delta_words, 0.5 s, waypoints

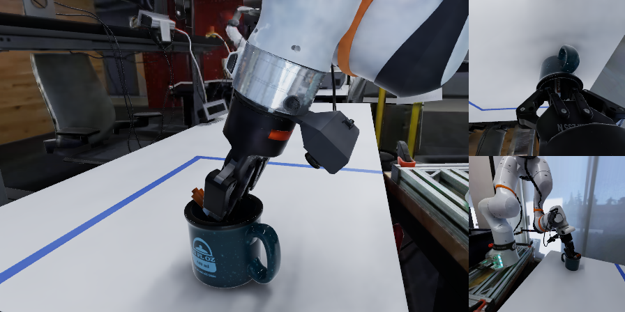R -24 196 368, -35 92 16, -44 -1 -90, 34. Camera 273, -1 29 96, 100 4 0

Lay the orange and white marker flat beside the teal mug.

R left 6 down 8 away 6 tipaway 1 tipleft 1 open 1
